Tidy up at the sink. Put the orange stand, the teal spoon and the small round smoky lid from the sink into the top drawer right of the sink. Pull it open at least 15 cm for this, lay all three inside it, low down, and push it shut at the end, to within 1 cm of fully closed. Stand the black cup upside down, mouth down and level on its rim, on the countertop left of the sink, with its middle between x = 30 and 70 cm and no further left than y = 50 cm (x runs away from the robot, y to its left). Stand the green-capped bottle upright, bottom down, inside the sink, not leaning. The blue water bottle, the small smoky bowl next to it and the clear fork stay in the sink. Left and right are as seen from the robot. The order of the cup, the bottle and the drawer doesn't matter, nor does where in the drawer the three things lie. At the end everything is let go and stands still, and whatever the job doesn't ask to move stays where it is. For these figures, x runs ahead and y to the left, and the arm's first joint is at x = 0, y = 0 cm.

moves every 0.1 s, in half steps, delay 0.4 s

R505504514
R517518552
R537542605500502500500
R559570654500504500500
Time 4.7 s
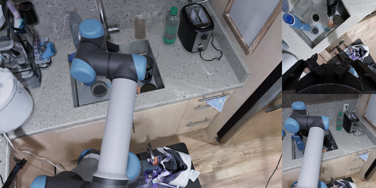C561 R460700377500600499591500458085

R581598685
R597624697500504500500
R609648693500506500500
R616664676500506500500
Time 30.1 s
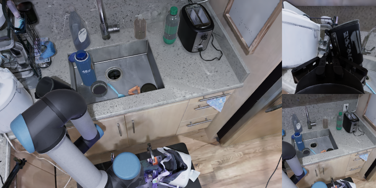C561 R385743373453504588586480546013

R529504518518508461490
R529504518518508461490
R529506518518510461490
R529504518519510463490
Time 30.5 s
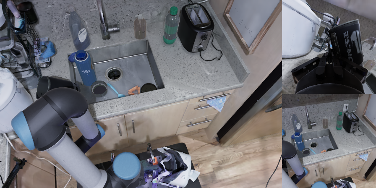C561 R390744376459503591582457539013

R528506517518508464490
R516504511520504450490
R506504505522502436490
R501502502531500411490
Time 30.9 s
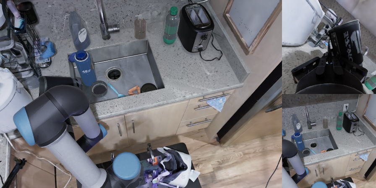C561 R396744380465502594568432527013

R501500502537500397490
R500500500538500385490
R500502500538500385490
R500502500538500388490
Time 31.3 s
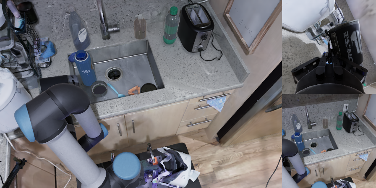C561 R398745381468500595547413517013

R500502500540500387490
R502502499538500385490
R502502499538500385490
R500500500531500409490
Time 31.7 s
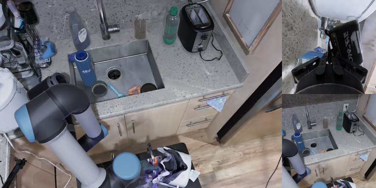C561 R398744382468500595481402494013

R500500500524500432490
R500510500511500469490
R500520500503500488490
R500526500
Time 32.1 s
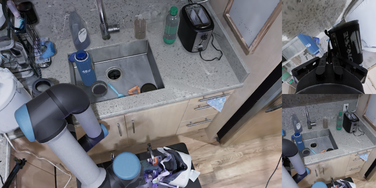C561 R398745382468500595418451472013

R500524500
R500518500
R500514500
R500508500
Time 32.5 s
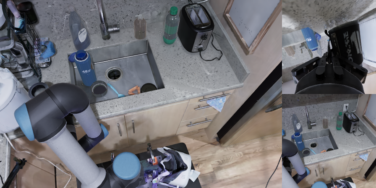C561 R398747382468501595409472469013

R500506500
R500502500501500502514
R500502500501500502513
R500502500500500500513
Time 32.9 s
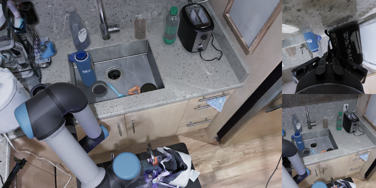C561 R398750381468501595409472469013

R500502500500500500506
R500500500
hold
R503500490
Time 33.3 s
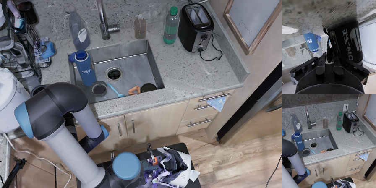C561 R398750381468500595409471469023

R507500480
R510500470
R511502469
R511502469
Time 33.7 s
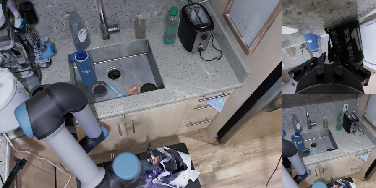C561 R398750381468500595409471469026

R510502470
R507502480
R507494482500500500510
R507488482500500500510
